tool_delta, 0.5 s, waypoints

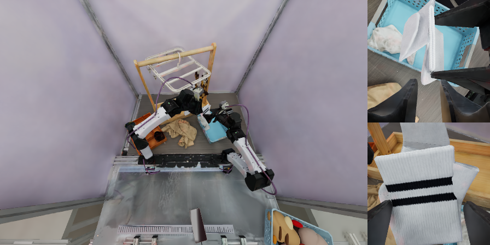R 152 645 455, -66 3 75, 74 13 66, 72. L 92 599 442, 72 52 46, 66 -30 -69, 21. Camera 950, -3 86 50, 100 3 0

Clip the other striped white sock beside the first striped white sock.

R499500500500500500495 L512503513501505502499
